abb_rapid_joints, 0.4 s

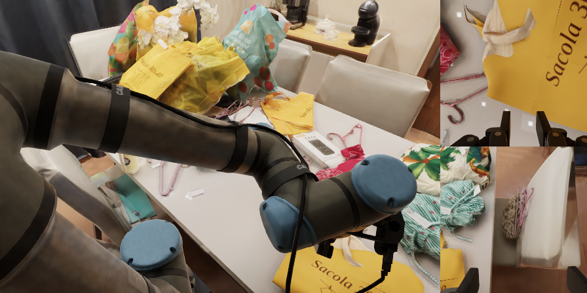R joints -73 -54 -111 -79 84 16, 369 -352 419, 47 2 -88, 1 -100 -2, 88. L joints -118 -72 -135 -53 110 41, 298 89 156, 30 20 -93, -87 -34 -35, 29. Camera -119 -4 707, 55 54 -64, 70 -71 1
T_ROB_R: MoveAbsJ [-72.5,-54.0,-110.6,-79.2,84.1,15.5], vmax, fine, tool0;
T_ROB_R: g_MoveTo 87.6;
T_ROB_L: MoveAbsJ [-118.4,-72.4,-134.8,-53.3,110.0,41.0], vmax, fine, tool0;
T_ROB_L: g_MoveTo 29.0;

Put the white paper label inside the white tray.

T_ROB_L: MoveAbsJ [-93.5,-74.5,-138.4,-50.3,104.5,51.9], vmax, fine, tool0;
T_ROB_L: g_MoveTo 28.9;
